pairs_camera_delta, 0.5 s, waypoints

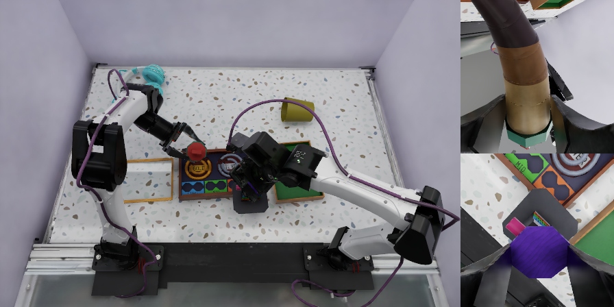R 60 85 865, -42 13 90, 65 -64 40, 62. L -98 -6 902, 78 52 34, 54 -84 5, 49. Camera 964, 1 -48 -88

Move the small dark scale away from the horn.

R: position x=-2 y=+59 z=+13 rotation rx=-0.6 ry=+2.2 rz=-1.6 grip=-41 | L: position x=+0 y=+0 z=+0 rotation rx=-0.4 ry=-0.2 rz=+0.4 grip=-42
